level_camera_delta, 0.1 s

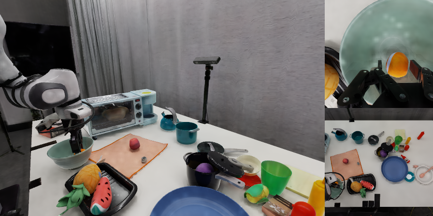R -368 361 590, -1 100 0, -37 -1 93, 60. Camera 408, -1 29 96, 100 5 0

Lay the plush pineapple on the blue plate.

R501496498500499499500
